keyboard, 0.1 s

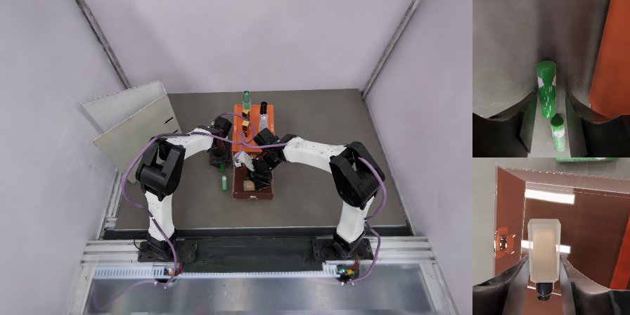R 42 870 391, -58 79 -20, -8 19 98, 32. L -91 907 501, 9 96 25, 100 -9 -2, 31. Camera 924, -3 86 51, 100 4 0

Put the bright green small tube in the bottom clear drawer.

R> x32 L> x1
